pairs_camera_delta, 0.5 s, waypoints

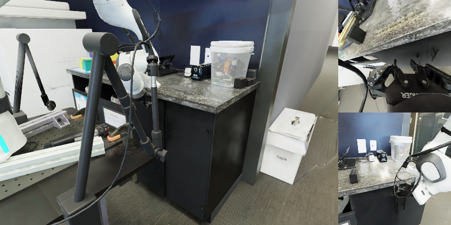R -135 -54 1103, 11 30 95, 68 67 -30, 48. Camera 695, 0 -92 -38

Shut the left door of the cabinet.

position x=-12 y=-5 z=-32 rotation rx=-1.3 ry=-0.2 rz=-1.5 grip=+1
